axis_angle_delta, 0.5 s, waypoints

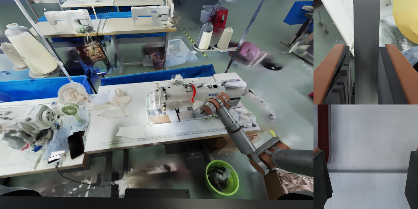R 598 -190 47, 44 7 -90, 14 -99 0, 40. L 364 714 291, 3 7 -100, 95 -32 0, 13. Base. Head 0 50. Camera 156 4 716, 63 1 -78, 1 -100 0

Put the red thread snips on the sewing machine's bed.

right position: -4.5 -18.8 2.0; rotation: -0.08 0.83 -0.56 9.1; gripper: 3.7
left position: 12.4 -14.7 -0.3; rotation: 0.04 -0.04 -1.00 31.5; gripper: 0.0
base: 0.0 0.0 0.0
head: 0.0 -0.1
